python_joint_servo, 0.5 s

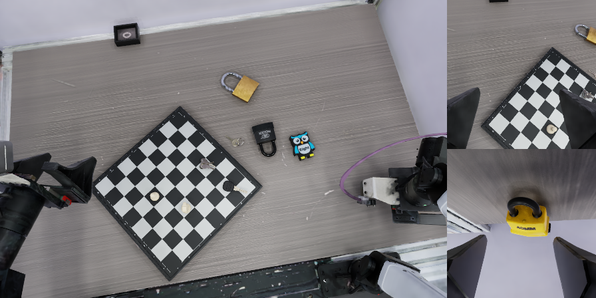R joints -30 76 37 -45 21 -109, 142 -492 49, -10 -35 -93, 98 -22 -2, 75. L joints 2 52 44 -12 20 -4, 317 257 246, 90 -30 -32, -26 -95 17, 87. Camera 152 0 755, 26 -4 -96, -16 -99 0
right.servo_j([-0.530, 1.326, 0.638, -0.786, 0.360, -1.894])
right.gripper.move(0.075)
left.servo_j([0.028, 0.903, 0.774, -0.214, 0.343, -0.064])
left.gripper.move(0.087)

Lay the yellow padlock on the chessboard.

right.servo_j([-0.536, 1.402, 0.594, -0.648, 0.358, -1.911])
right.gripper.move(0.076)
